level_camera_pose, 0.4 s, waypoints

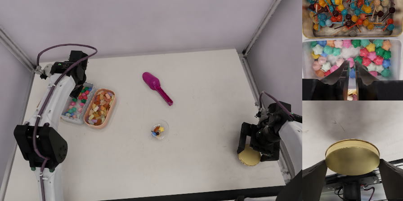R 374 766 159, 0 100 -1, 93 0 -36, 84. L -363 728 412, -62 76 18, 28 0 96, 10. Camera 826, -2 89 46, 100 2 0
R593692290500600499593500464084 L409682353438576518528500596010

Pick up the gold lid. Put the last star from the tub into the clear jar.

R593692290500600499593500464043 L411679354458582539573505568014
